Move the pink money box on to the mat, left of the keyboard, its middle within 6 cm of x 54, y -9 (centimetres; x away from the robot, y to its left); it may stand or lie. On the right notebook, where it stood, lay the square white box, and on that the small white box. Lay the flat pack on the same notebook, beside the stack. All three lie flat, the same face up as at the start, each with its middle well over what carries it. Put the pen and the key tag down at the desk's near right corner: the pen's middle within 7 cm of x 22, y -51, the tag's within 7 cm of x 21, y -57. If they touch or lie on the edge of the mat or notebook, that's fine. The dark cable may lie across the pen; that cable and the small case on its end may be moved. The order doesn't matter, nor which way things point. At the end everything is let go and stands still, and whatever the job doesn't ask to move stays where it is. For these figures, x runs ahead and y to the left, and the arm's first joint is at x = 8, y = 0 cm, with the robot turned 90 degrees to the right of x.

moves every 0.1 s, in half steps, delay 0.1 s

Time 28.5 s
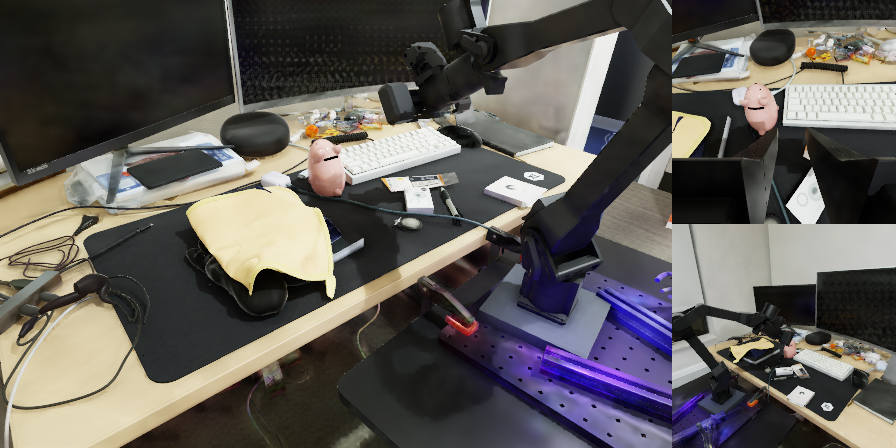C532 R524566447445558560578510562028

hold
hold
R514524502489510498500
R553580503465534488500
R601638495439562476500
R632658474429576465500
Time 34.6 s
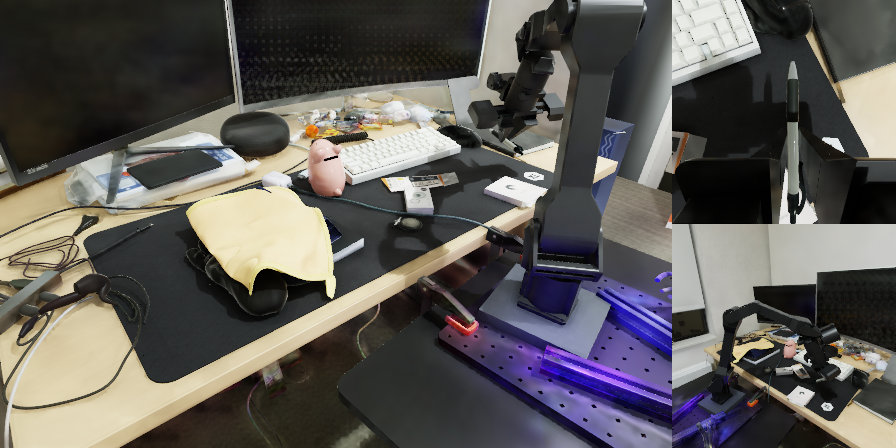C532 R591591481495592539598497519009

R618528537496490503500
R610528526498490502500
R598528516498492502500
R580526507500494502500
R559520502
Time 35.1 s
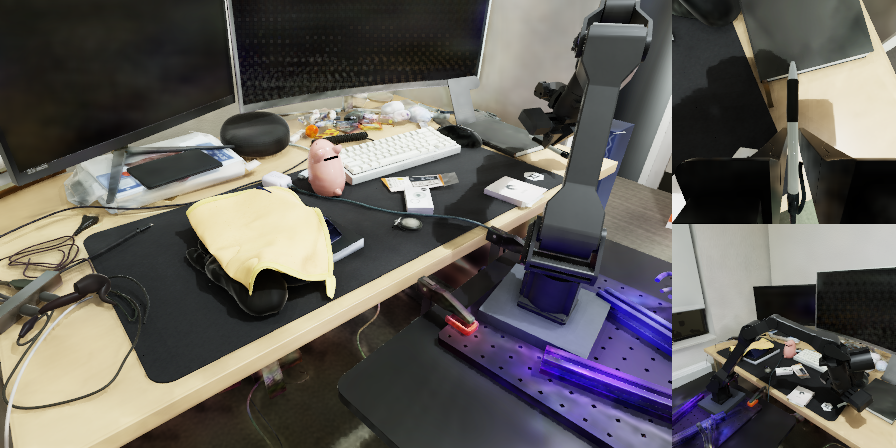C532 R618598488490593536596500526009

R535514500
R512504502
hold
hold
hold
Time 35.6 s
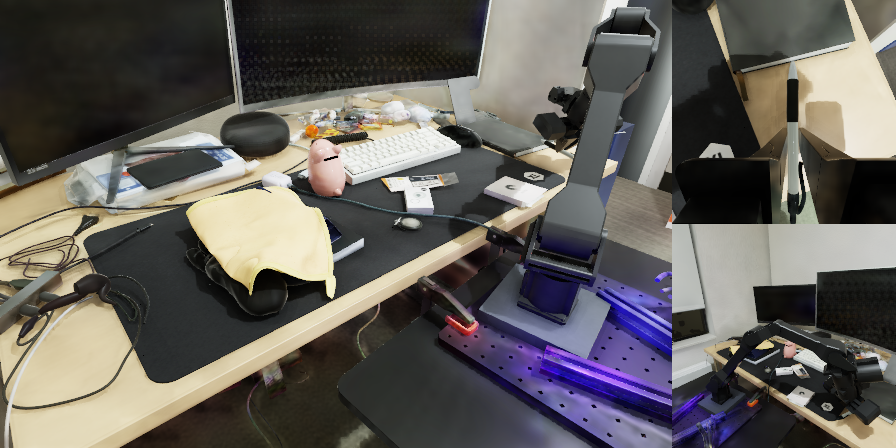C532 R625600488489592537596501527009

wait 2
R500510500500498500500
R500520500
R500526500
R500524500498498500500
R500524500
R500524500
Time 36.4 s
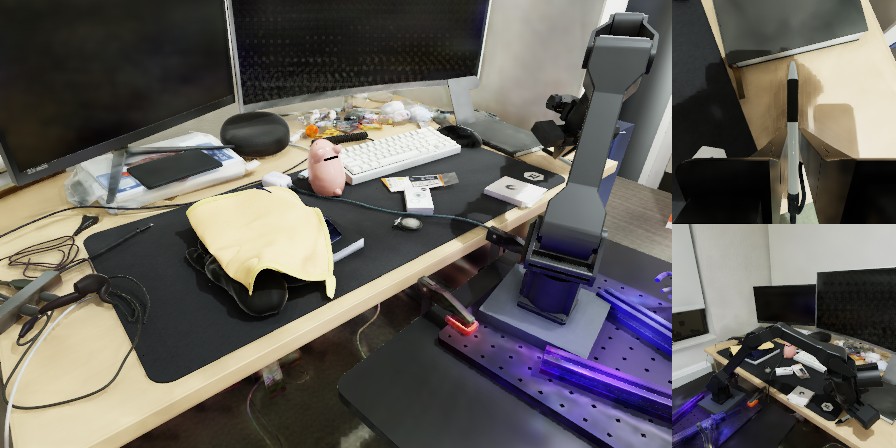C532 R624605488488593536596502528009

R500516500
R500512500
R500506500500500500516
R500504500500500502516
R500500500500500500511
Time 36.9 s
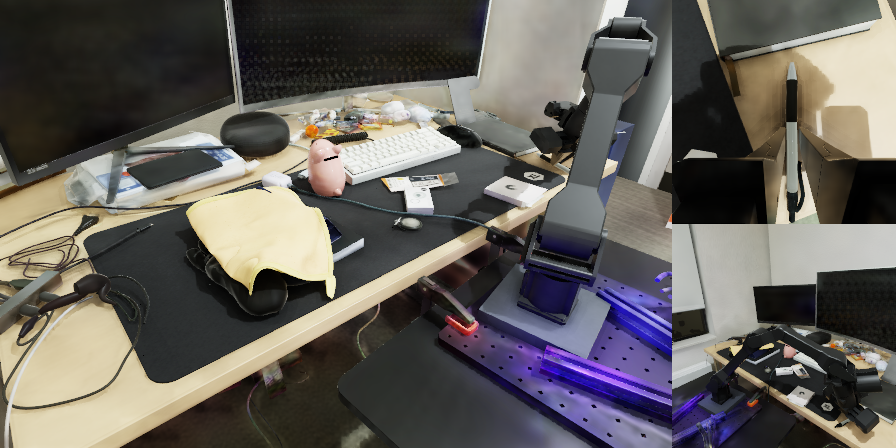C532 R624608488488593536596502529020

hold
hold
hold
hold
R500484498
R500466500
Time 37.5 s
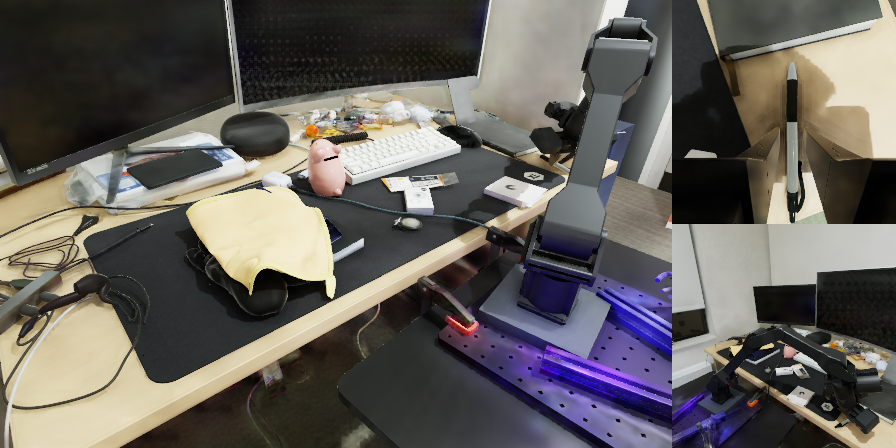C532 R624608488488593535596502529022

R488446490500500500528
R475432482502500500528
R480456487500500500515
R493486495
R500504498
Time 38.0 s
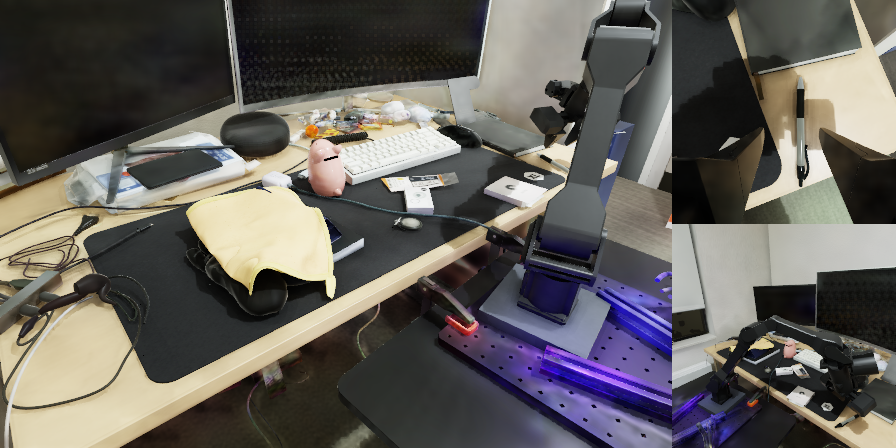C532 R621596486488592536596501529051

R500504498
hold
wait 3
R484500501500494500500
R445498499500482500500
R393494493498464500500
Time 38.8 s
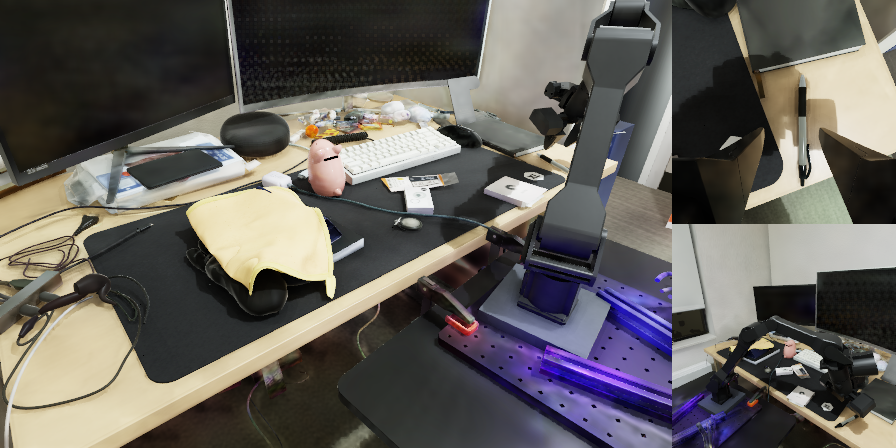C532 R619597486487593535595502531050

R347492483498444498500
R313492462498430498500
R293494435500420498500
R286498406500412500500
R295504378500408500500
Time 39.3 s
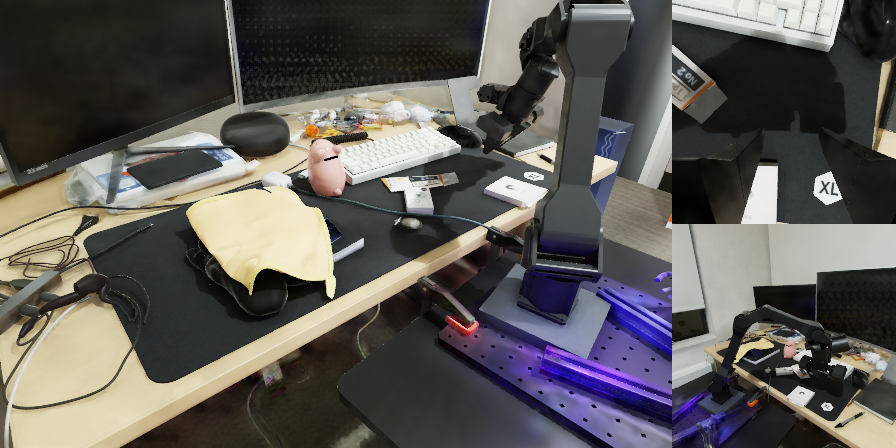C532 R576595476471593522565502576050

R316506356502408502500
R344512342501412504500
R378514338501418504500
R410516347501426504500
R438514368501438504500
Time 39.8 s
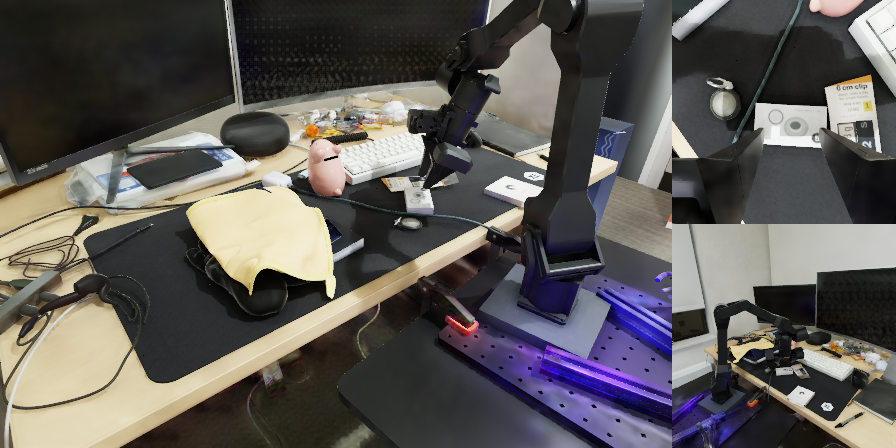C532 R535597438461592495493502600050

R461512399501454504500
R480508439501472504500
R494502477500490502500
hold
hold
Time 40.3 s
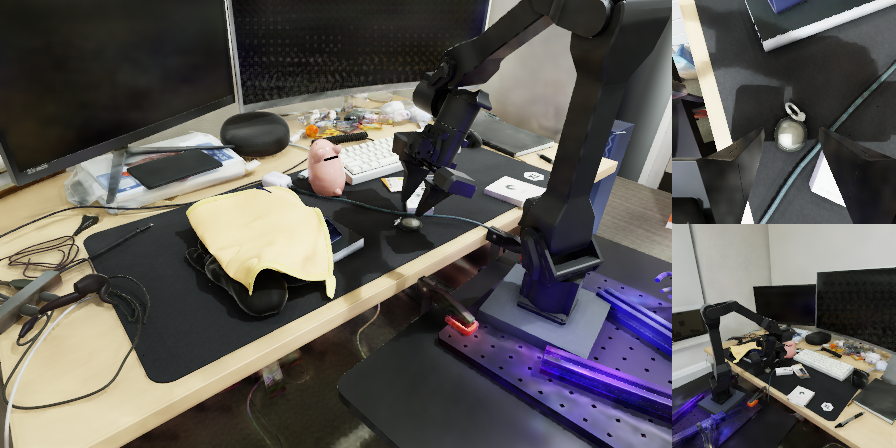C532 R528599420461591484465501594050

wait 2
R500510502
R503522504
R502528502
R505528503
R502528500
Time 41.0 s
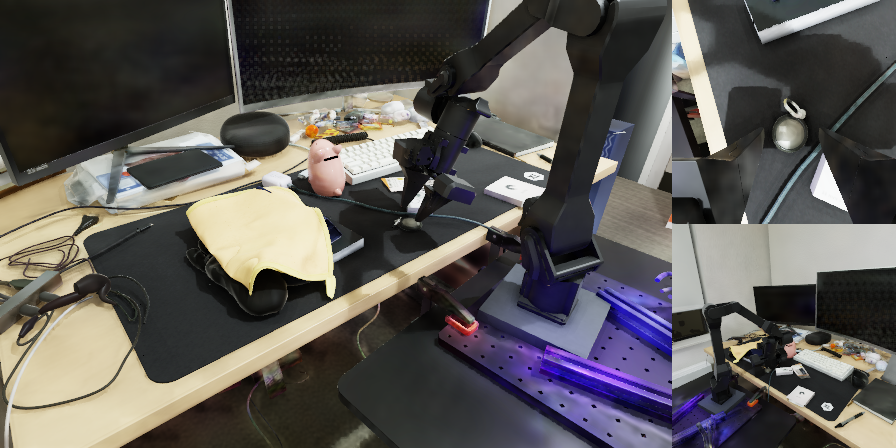C532 R529603420461591485466501594050

R500528500
R500518500
R502510500
R500506500
R500506498502500500494
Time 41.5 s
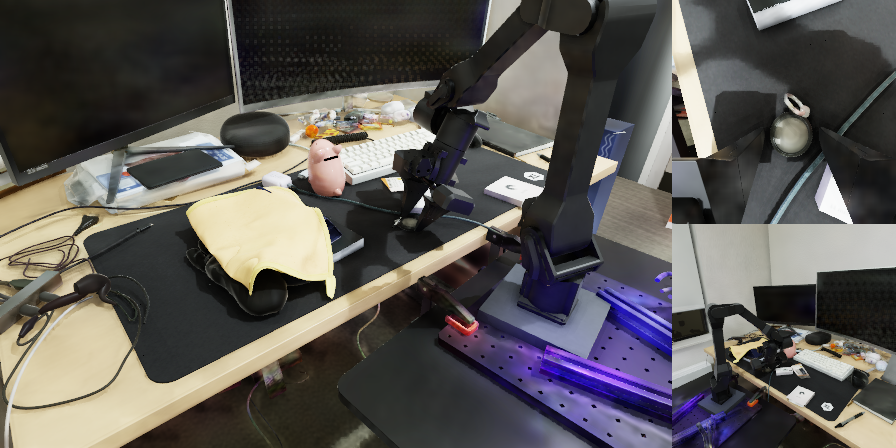C532 R529607420461591485466501594050

R500502500502500500494
R500500498500500500488
R500500500500500500488
R500500500500500500488
R500500500500500500488
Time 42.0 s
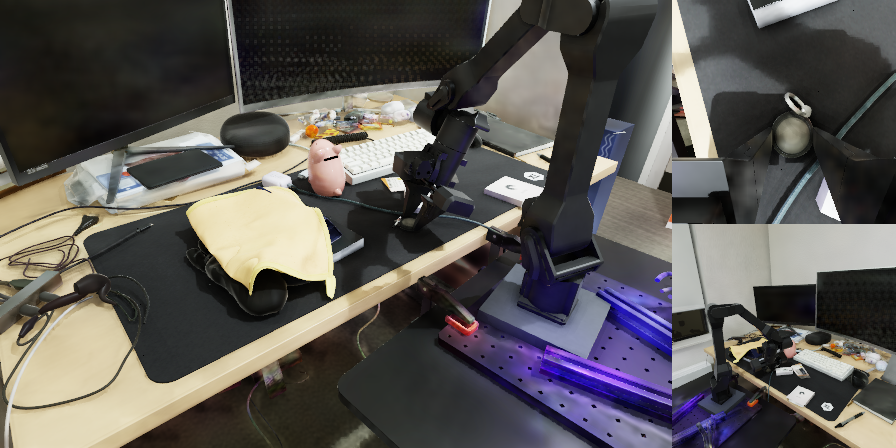C532 R529608420461591486466500594035

R500500500500500500488
R500500500500500500488
R500502500500500500494
R500500500500500500494
R500488498500500500494
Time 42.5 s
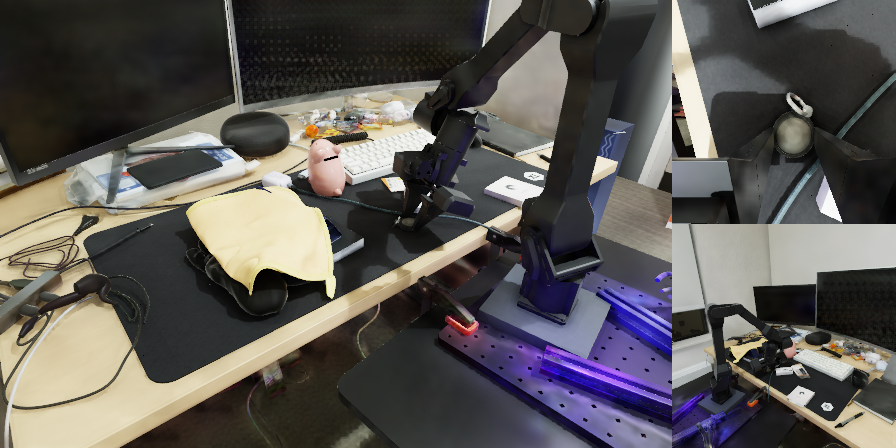C532 R529608420461591486466500594033

R500474500500500500504
R500450502500508500500
R500432502500518500500
R500454500500514500500
R500484500
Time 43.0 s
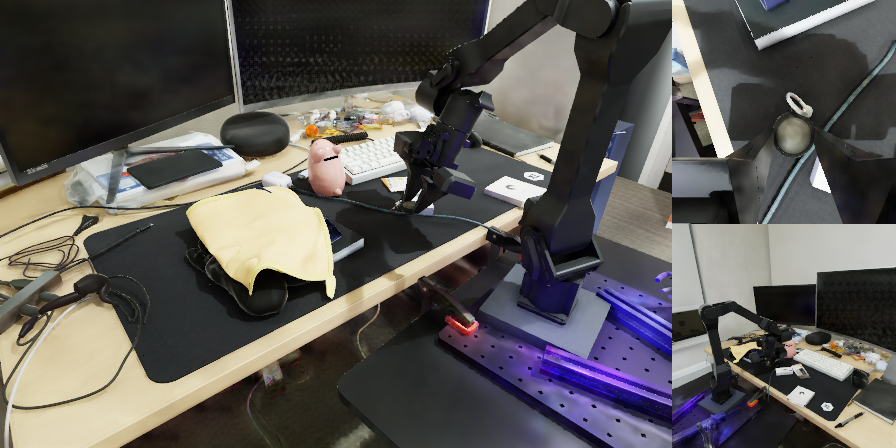C532 R529598421461591488473501596033

hold
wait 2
R501500506500504500500
R506498523500512498500
R514494548499524496500
R524492573499538494500
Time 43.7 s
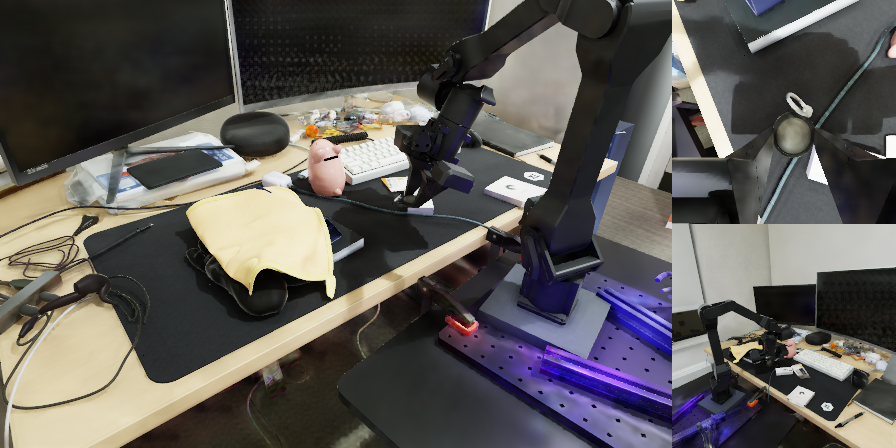C532 R530597424461591490479501598033

R534492594499550494500
R549492611499560492500
R565492625497568492500
R583492632497574494500
R604494635499580496500
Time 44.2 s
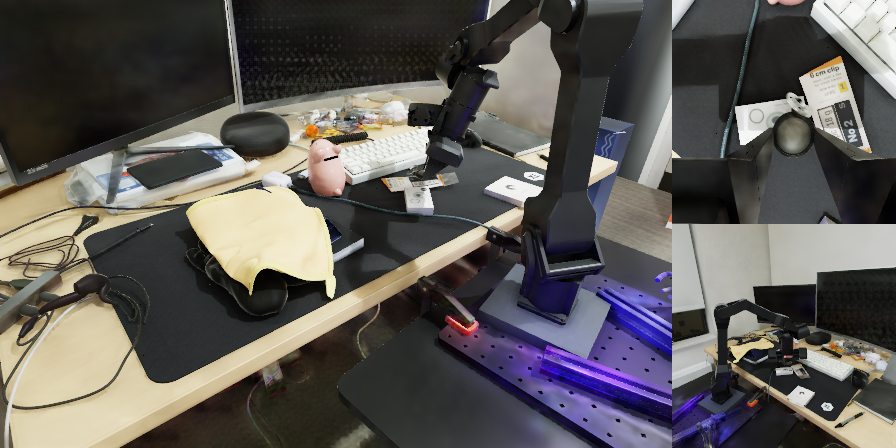C532 R542595450466594507527503596033

R624498635501586496500
R641500629501588496500
R658506618502590498500
R669508602504590499500
R678510584506588501500
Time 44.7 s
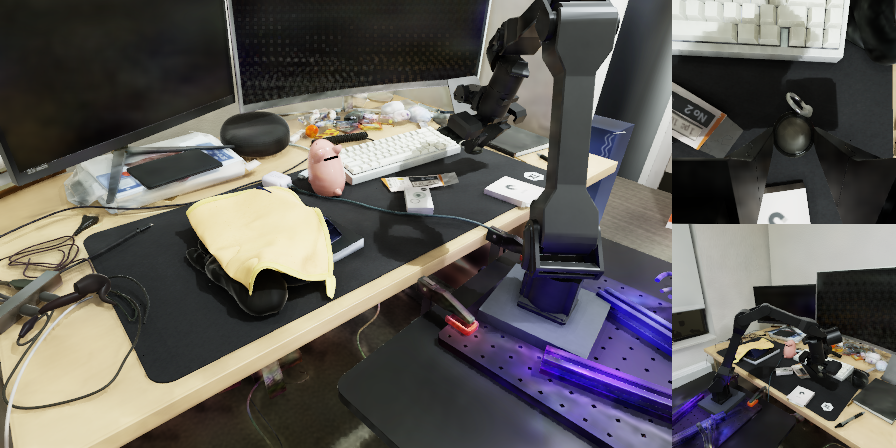C532 R576596482484595527586500551033

R680512567506586501500
R675512550509582503500
R665514531511574502500
R651514517510566500500
R631512509508556501500
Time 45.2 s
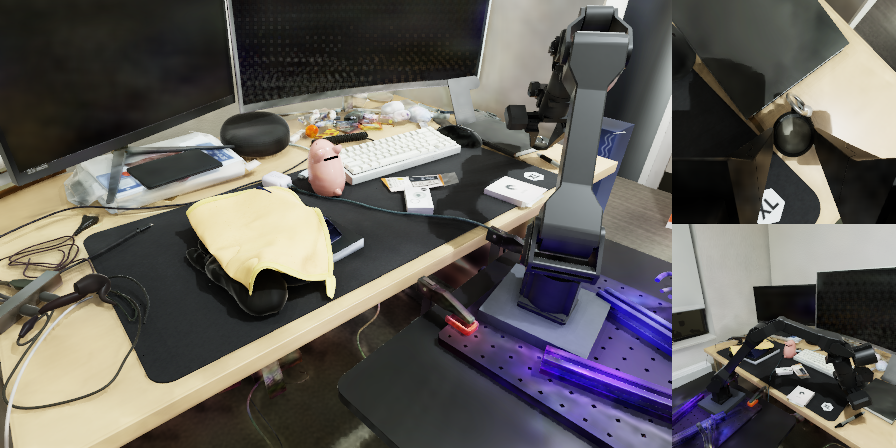C532 R620601495506593536599500483033

R608512500506546501500
R579506497506534501500
R546506496504520501500
R516502499502508500500
hold
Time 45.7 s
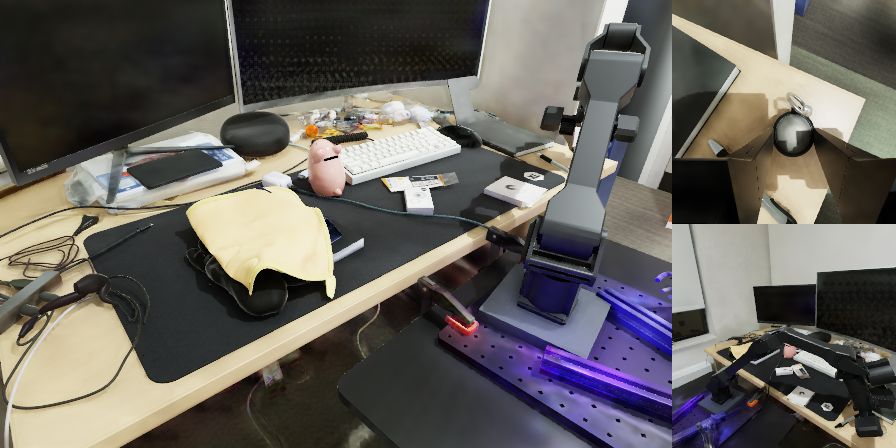C532 R641603495518591536589502454033

hold
hold
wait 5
R501508504
R505518503
R503522508
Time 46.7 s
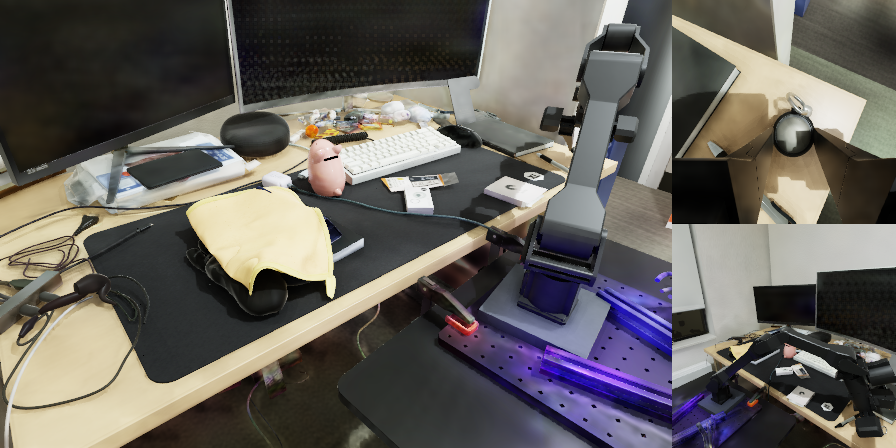C532 R641604496518591537589501454033

R503524506
R503518506
R501512504
R500504502500500500520
R500500500500498500520
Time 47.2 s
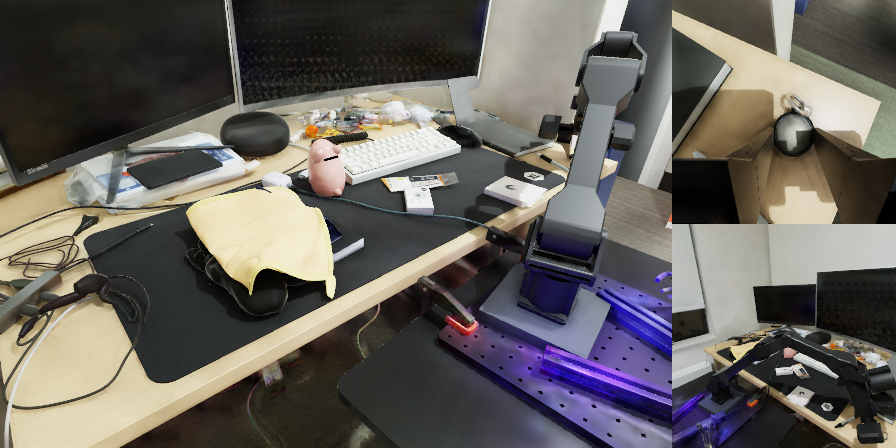C532 R642609497518591536589501454036

R502502500500500500514
hold
hold
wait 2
R495484497
R494468491
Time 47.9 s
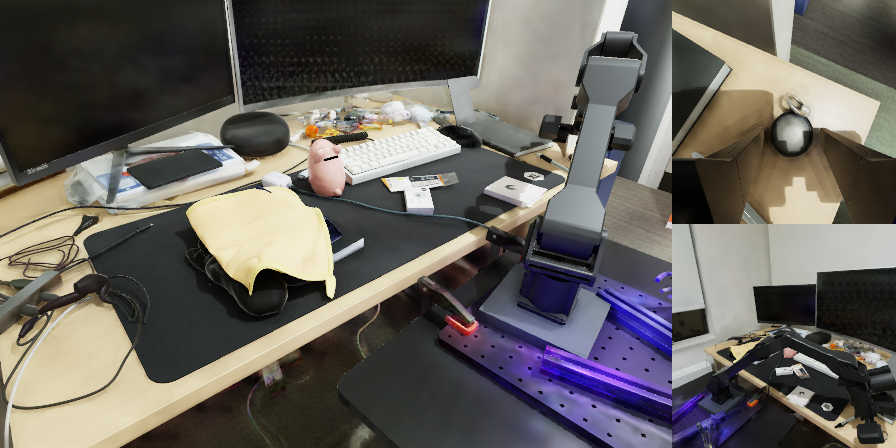C532 R642608497518591536589501453052

R485444482500490500535
R476432476500480500535
R481456483500484500521
R493486495
hold
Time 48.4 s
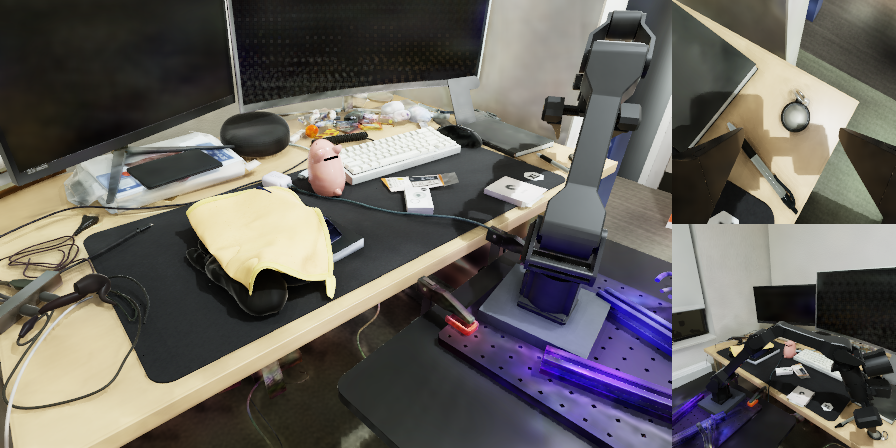C532 R638597493514591539592502462087

hold
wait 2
R498500498500498500500
R488500492498490500500
R477498482496480501500
R463496472494472499500
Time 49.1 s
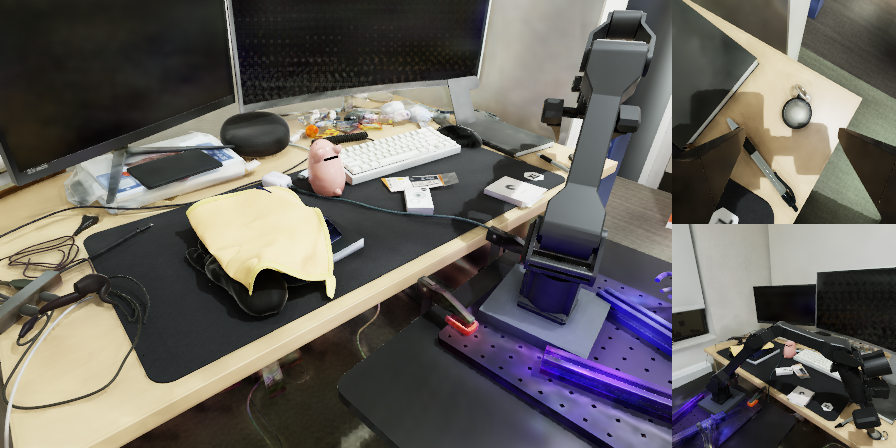C532 R637597492513592538594501465086

R451496462494464499500
R443498453494456499500
R436500444494450501500
R428502435494446499500
R423502430498444500500
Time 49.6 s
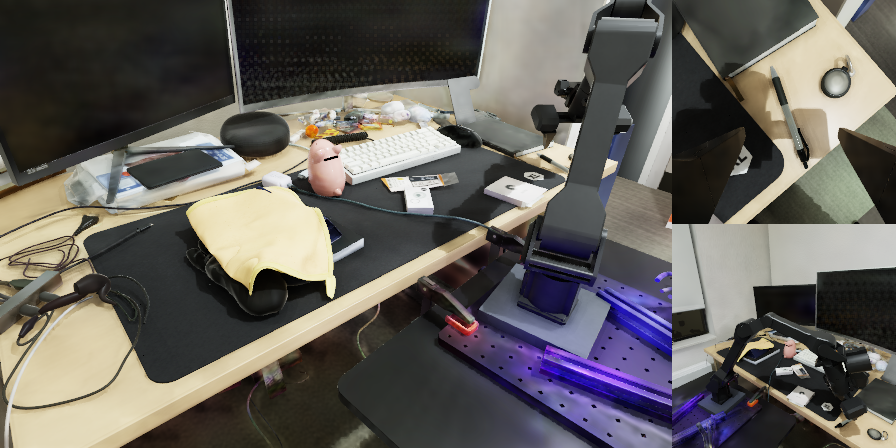C532 R623596481499593536600501500086

R423504426500444500500
R421506426502446502500
R424508423502446502500
R427510425504450501500
R434510430507456503500
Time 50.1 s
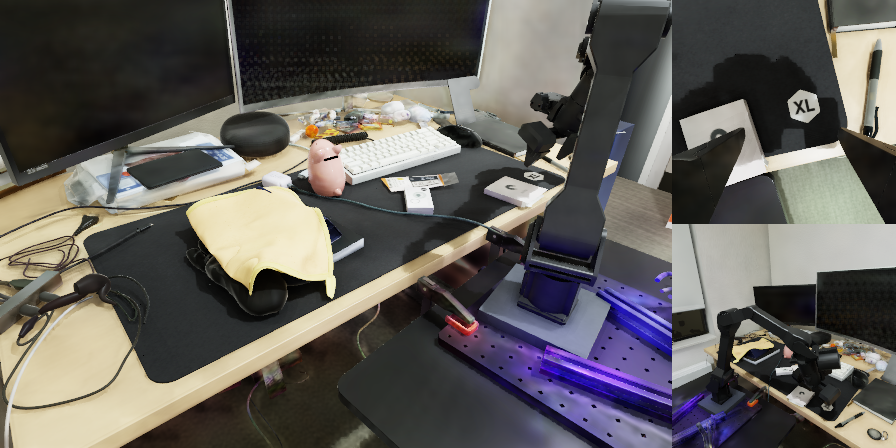C532 R603597463481593532589502546086

R441510437507462503500
R453510447504468501500
R465506461504476501500
R480504477502486502500
R492502491502494502500
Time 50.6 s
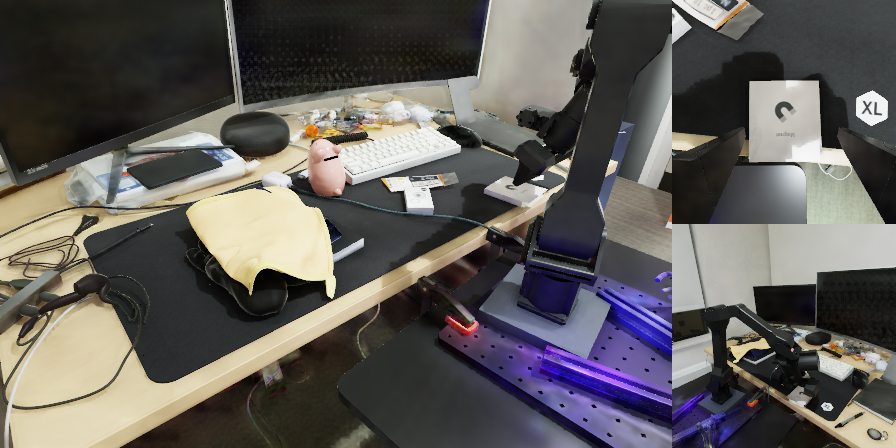C532 R591599450470591530572502569086

hold
hold
hold
hold
R500508498
R500518498500500498500
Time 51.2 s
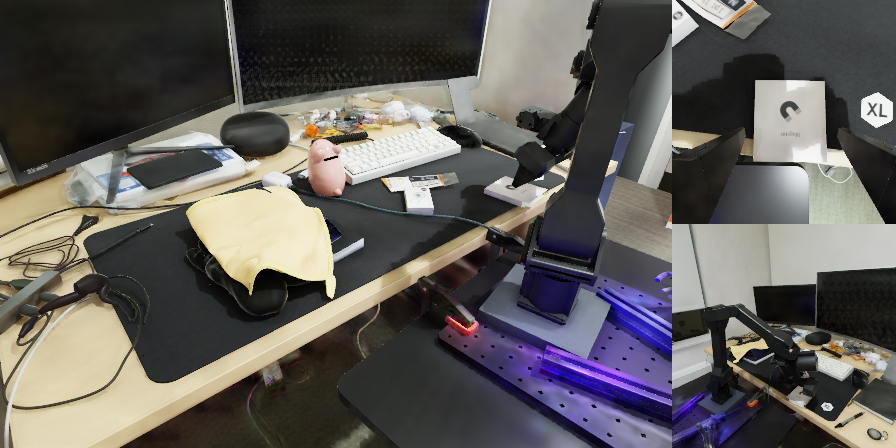C532 R590599449469590530572501570086

R502524498
R504526497
R500526498
R500526498
R500520500
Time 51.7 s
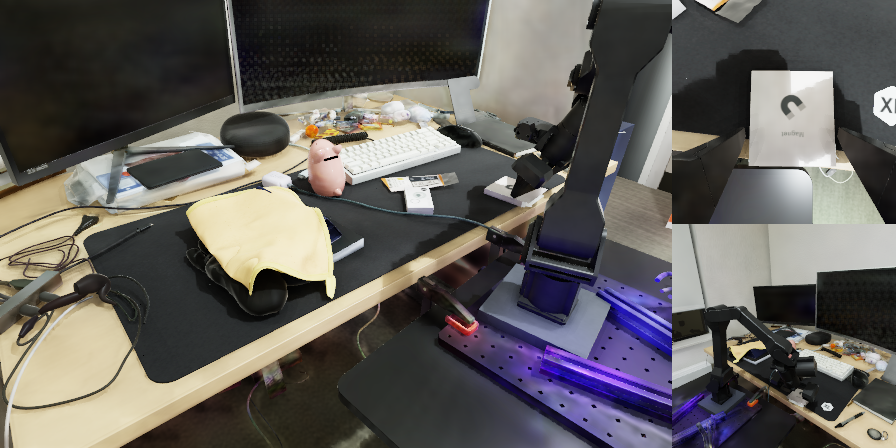C532 R591605448470591530572501570086

R500514502
R500508500
R500504500
R500502500500500500494
R500502500500500500494
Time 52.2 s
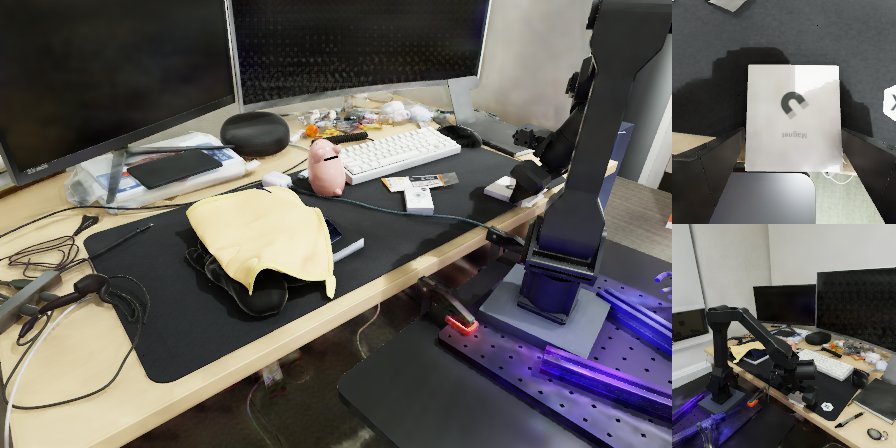C532 R590607448470591530572501570084

R500502500498500500488
R500500500498500500494
R500500502500500500488
R500500500500500500488
R500502500500500500494
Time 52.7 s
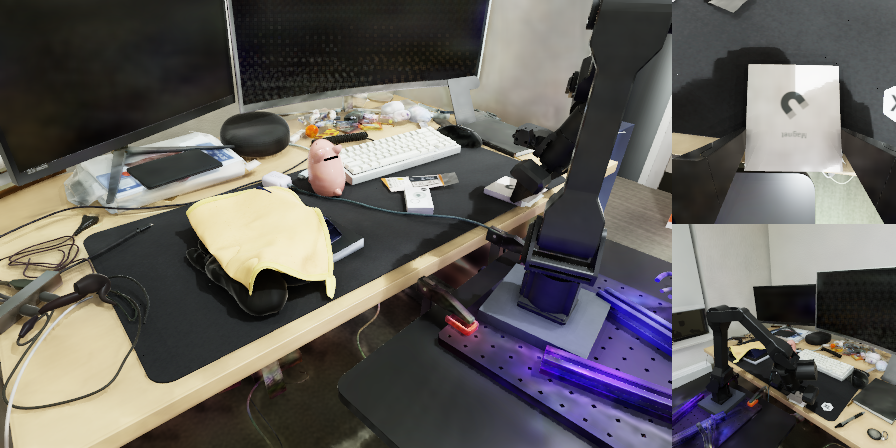C532 R590607449470591530572501570079

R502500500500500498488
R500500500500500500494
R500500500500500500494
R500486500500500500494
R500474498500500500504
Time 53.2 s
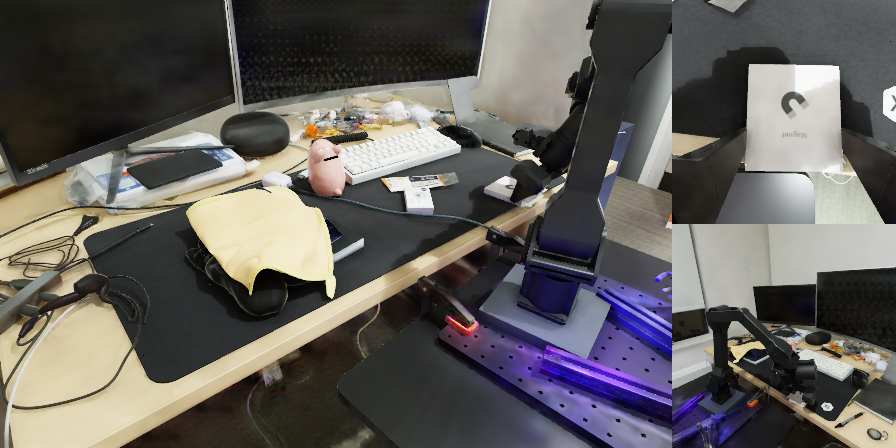C532 R591607449470591530572501570079

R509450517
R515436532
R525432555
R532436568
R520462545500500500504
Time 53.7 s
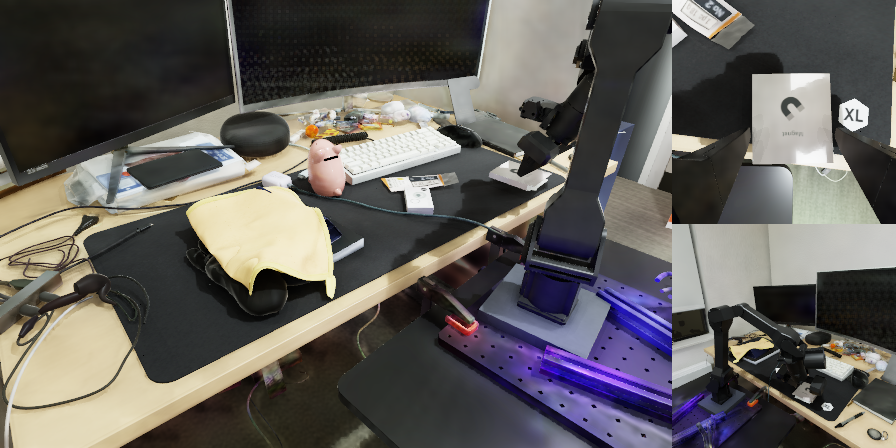C532 R594594456470591529572501570070

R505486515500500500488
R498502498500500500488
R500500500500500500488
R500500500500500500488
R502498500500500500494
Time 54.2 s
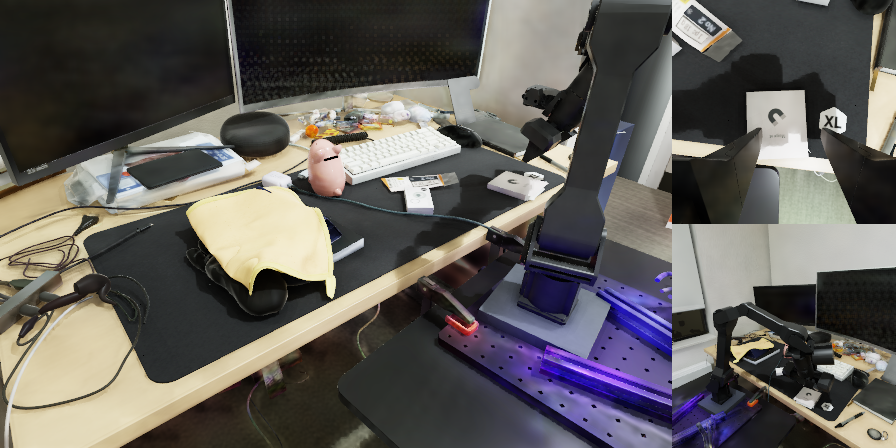C532 R596592460470591529571501570043

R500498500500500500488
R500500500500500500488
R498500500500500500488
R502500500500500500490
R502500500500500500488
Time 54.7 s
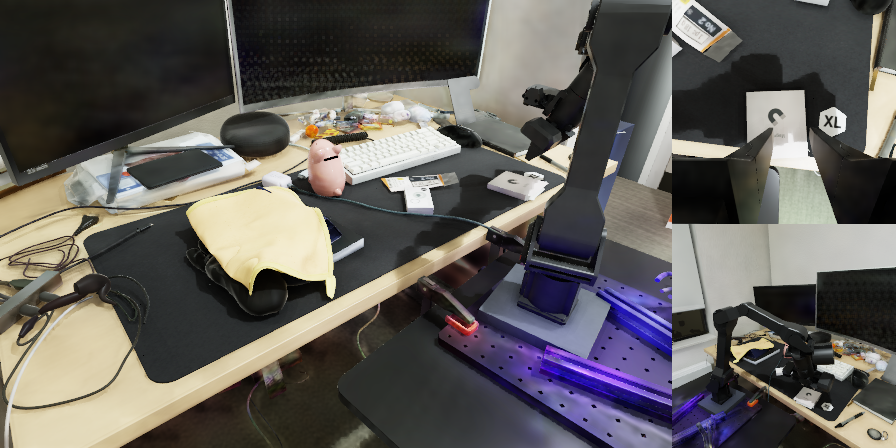C532 R596591460470591529571501570023

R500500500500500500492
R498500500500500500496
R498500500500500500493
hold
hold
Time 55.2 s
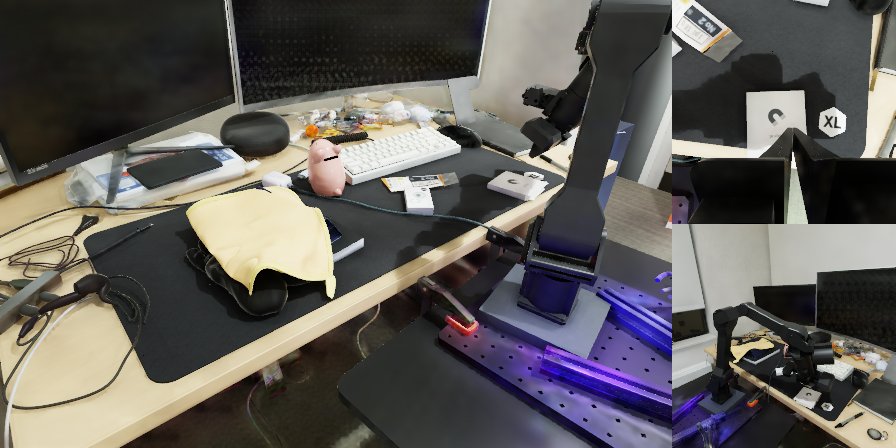C532 R596591460470591529571501570000

hold
R500508498500500500540
R499514494500498500540
R497512494500498500540
R497510496502498500540
R497512496502498500537
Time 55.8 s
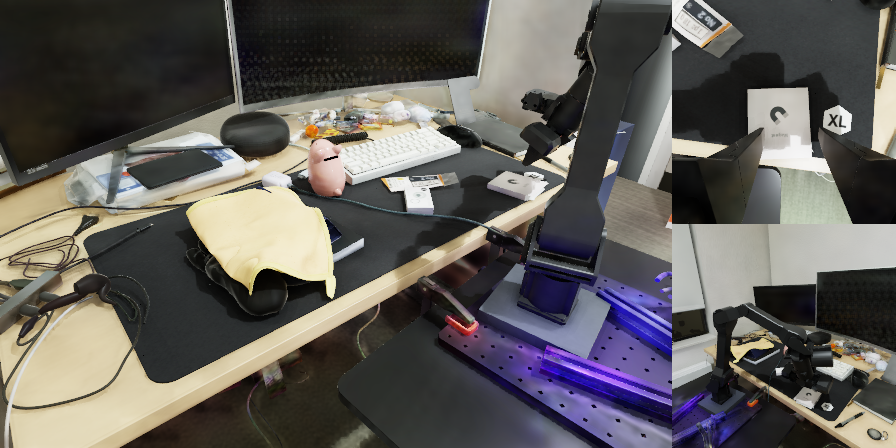C532 R595594459470591529571501570059

R497512494500498500519
R497510496
R497510494
R499510496
R497508496500498500500
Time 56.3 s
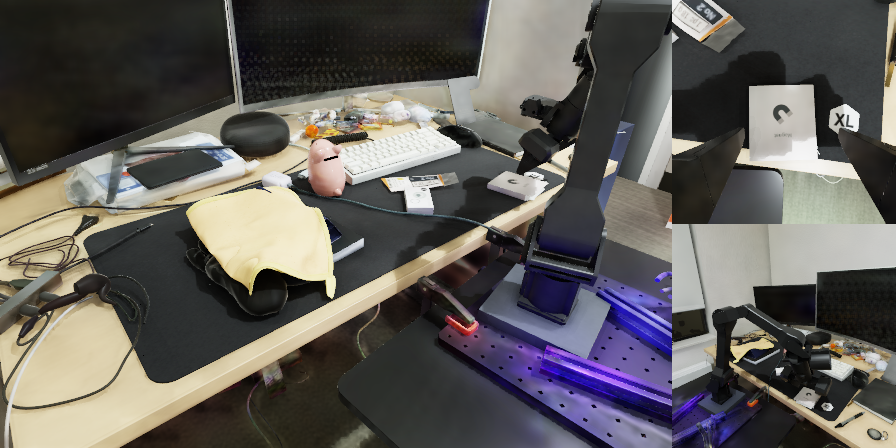C532 R595596458469591529570501571087

R499508496
R497510496
R498508498
R499508496500498500500
R499506496
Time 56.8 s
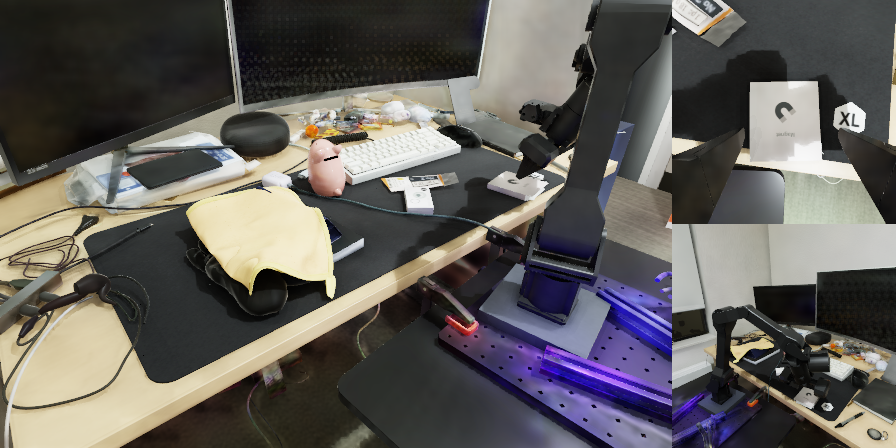C532 R595598457469591529570501572087

R497508496
R498508498
R498508498
R498510498502498500500
R499508496
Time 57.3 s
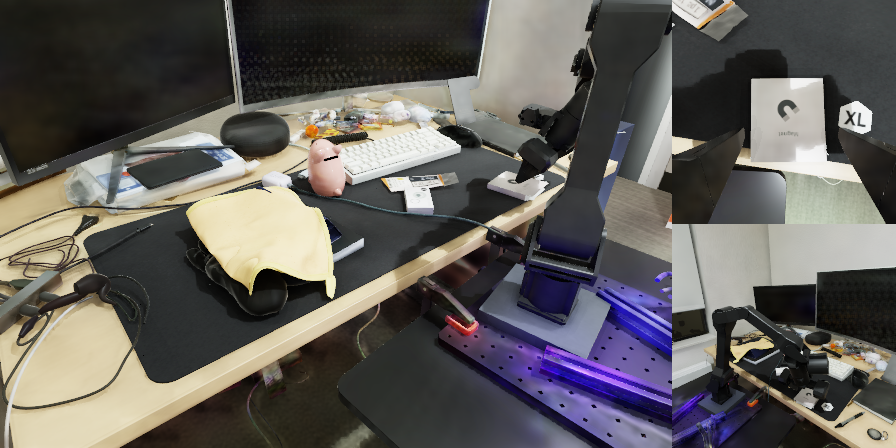C532 R594600456469591528569501572087

hold
hold
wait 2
R500510500500498500500
R498522500
R500528498498498502500
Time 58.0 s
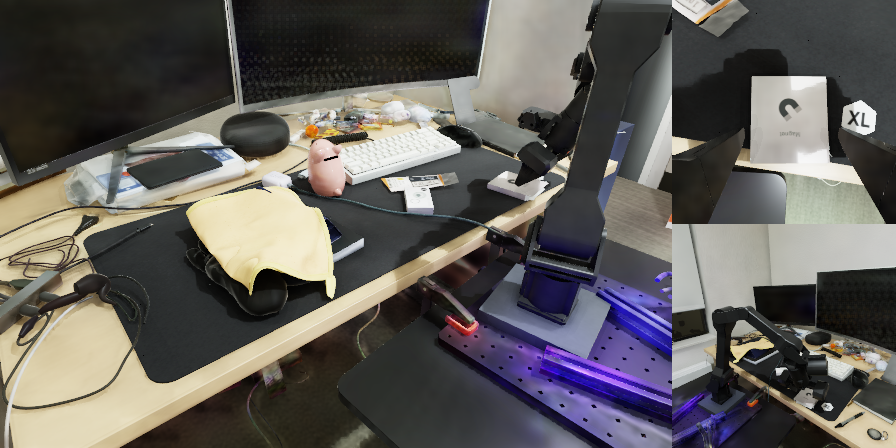C532 R594602456469591529568500573087

R498528498
R500520498
R500516498
R500508500
R500506498
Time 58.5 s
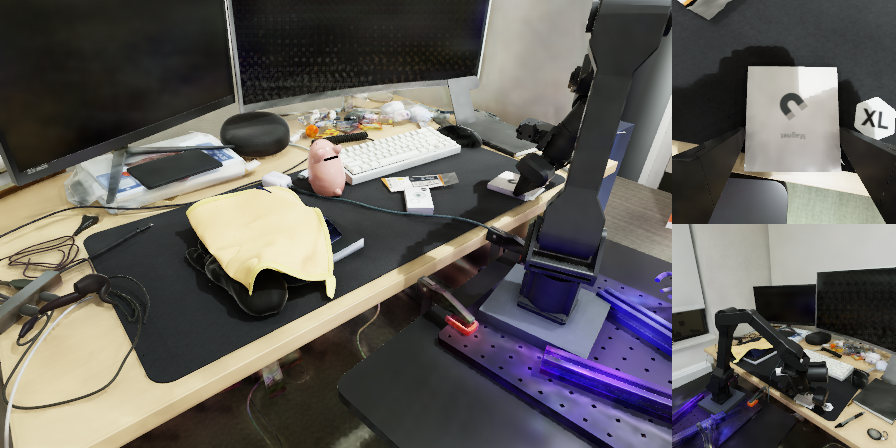C532 R594607455468590528568501574087

R500504500500500500494
R500502500500500500494
R498500500500500500488
R500502500500500500494
R500502498500500500488
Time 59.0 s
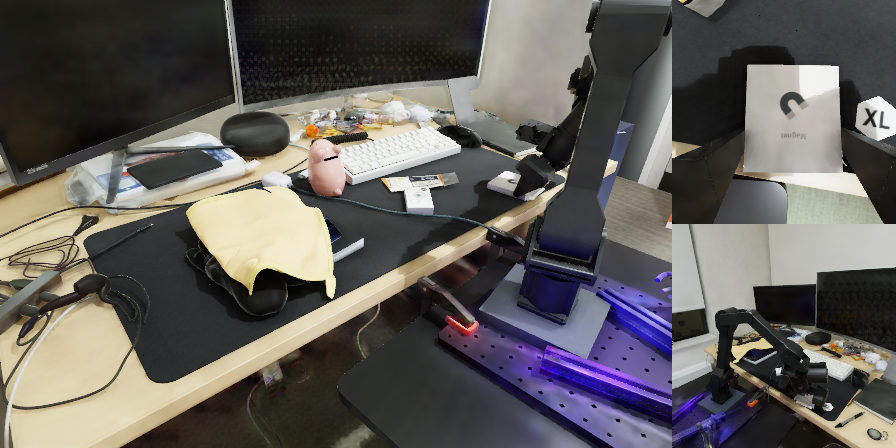C532 R594607456468590528568501573080

R498502498500500500488
R500500500500500500494
R500500500500500500488
R500500500500500500494
R500502500500500500494
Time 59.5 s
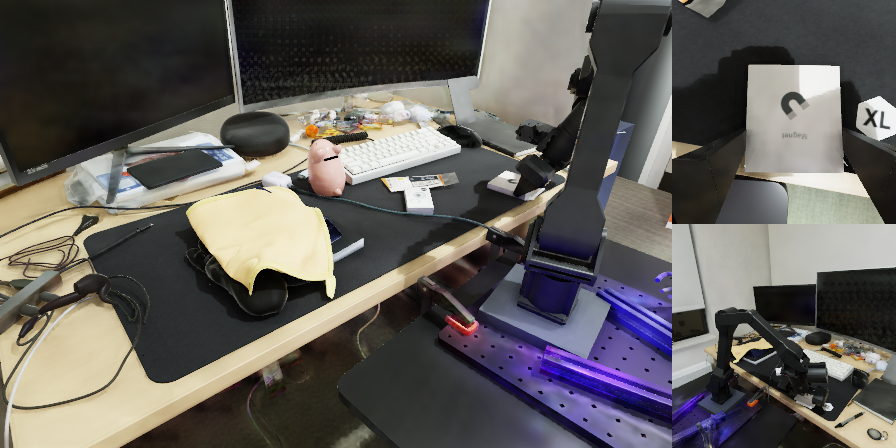C532 R594607455468590528568501573079

R502488500500500500494
R500474500500500500504
R507448515
R513428530
R510450525
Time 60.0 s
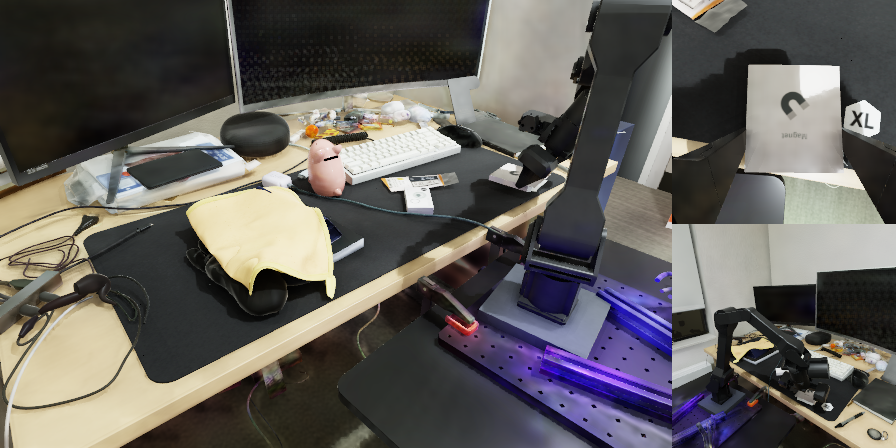C532 R595601457468590528568501573079

R504482510
hold
hold
hold
R501498506
R512494522500506498500
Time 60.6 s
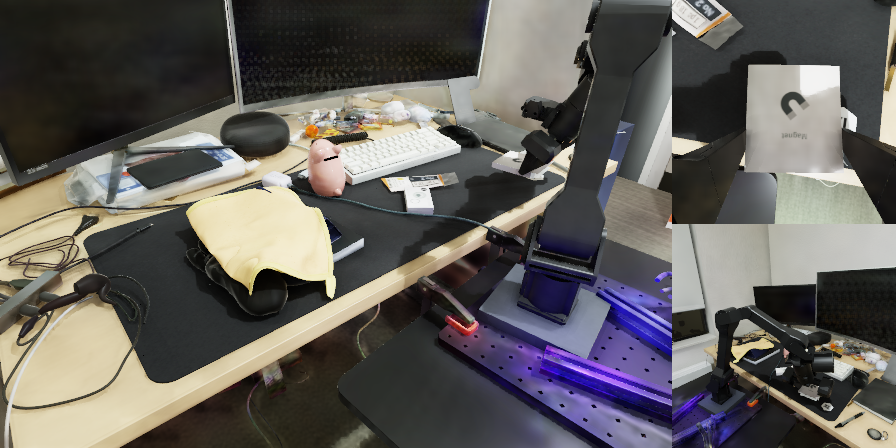C532 R596597459468590528568501574079

R524492545502514498500
R534492567502522500500
R542492584504530499500
R548494595506534499500
R552494603508536501500
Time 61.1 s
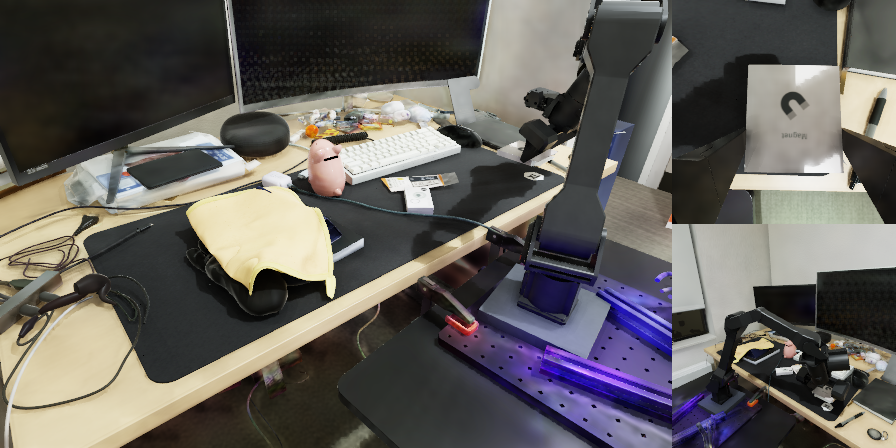C532 R603596474474590534579500561079

R550494607509538503500
R550498607509540503500
R547500602511540504500
R544502594511538506500
R537502585511534506500
